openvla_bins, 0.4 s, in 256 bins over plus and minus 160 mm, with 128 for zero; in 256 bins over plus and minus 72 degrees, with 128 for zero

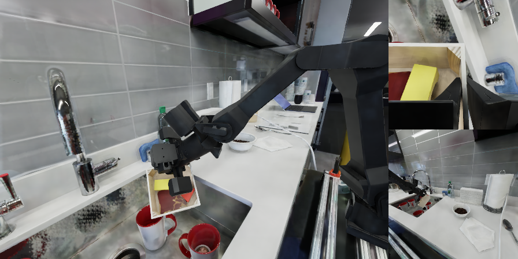R -99 113 468, -66 47 58, -25 -87 42, 3. Camera 349, -4 -95 -31

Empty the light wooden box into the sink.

79 173 74 146 100 117 0
